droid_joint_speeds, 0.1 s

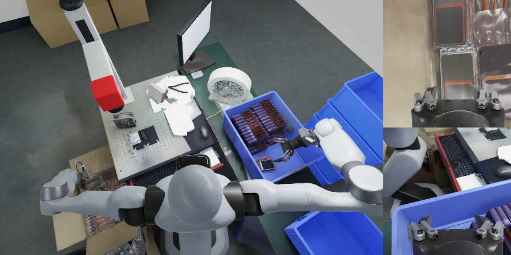R joints -51 -30 -12 96 62 34 -82, 245 -409 190, -6 66 -75, 100 9 0, 85. L joints 22 -11 69 -56 -20 -12 26, 252 709 -211, 12 5 -99, -93 -34 -13, 67. Camera -107 8 1214, 46 -2 -89, -6 -100 -1

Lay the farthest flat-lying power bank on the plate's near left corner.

[0.00, 0.00, 0.00, 0.00, 0.00, 0.00, 0.00, 0.04, -0.09, -0.06, -0.01, 0.12, 0.01, -0.02, 0.41, 0.13]
